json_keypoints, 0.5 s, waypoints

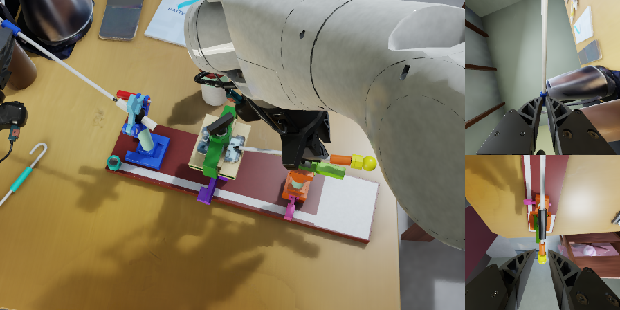R 399 -59 202, -7 -48 -87, 99 -12 -1, 22. L 529 435 214, 98 -19 7, 12 24 -96, 13. Camera 92 42 834, 40 4 -91, 11 -99 0
{"right": {"points": [407.0, -1.4, 306.7, 378.1, -56.9, 202.2, 419.8, -62.0, 201.9]}, "left": {"points": [411.6, 458.2, 205.5, 530.9, 438.8, 198.2, 527.1, 430.9, 229.5]}}

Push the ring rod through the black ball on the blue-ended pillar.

{"right": {"points": [406.9, -1.3, 306.6, 378.1, -56.8, 202.0, 419.6, -62.0, 201.7]}, "left": {"points": [406.4, 446.8, 202.5, 524.9, 425.1, 200.7, 522.6, 420.3, 220.0]}}
